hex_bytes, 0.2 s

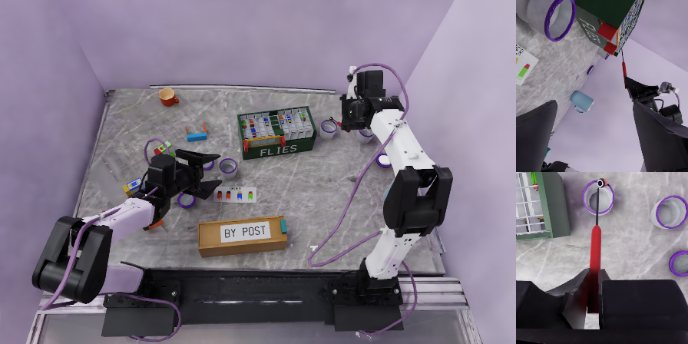R 288 778 629, -5 78 63, 100 1 7, 12. L -106 820 488, 54 44 71, 0 -85 52, 82. Camera 965, 2 86 51, 100 -2 0

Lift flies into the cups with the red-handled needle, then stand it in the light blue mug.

8037FA804800800800FFF800800800800800800108
